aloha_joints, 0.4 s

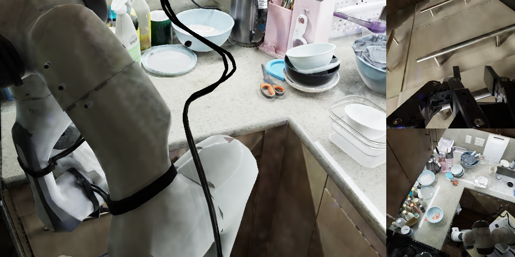R joints 66 42 -15 -143 -1 205 49, 340 358 -100, 31 17 -93, -19 97 12, 36. Camera -387 -75 784, 76 14 -63, 18 -98 0
[1.147, 0.741, -0.260, -2.504, -0.025, 3.570, 0.855, 0.41]

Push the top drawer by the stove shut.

[1.130, 0.740, -0.251, -2.497, -0.002, 3.584, 0.822, 0.41]
